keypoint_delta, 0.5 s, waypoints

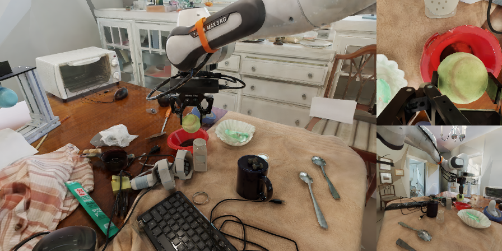R 4 395 685, -1 100 -1, -100 -1 4, 62. Camera 518, -1 51 86, 100 2 0

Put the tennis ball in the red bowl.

R498506503462500502543502499
